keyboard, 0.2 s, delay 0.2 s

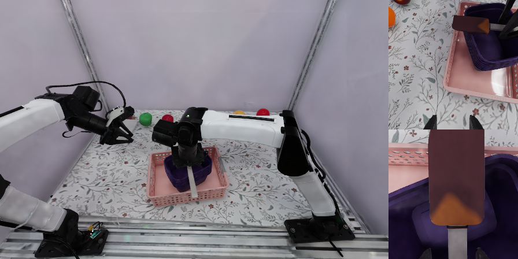R -34 506 429, -5 93 36, 98 -1 17, 39. L -245 428 484, 70 68 21, 29 -2 -96, 29. Camera 638, -1 63 78, 100 2 0

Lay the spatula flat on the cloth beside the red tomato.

R> d2 s1 x18 L> x1
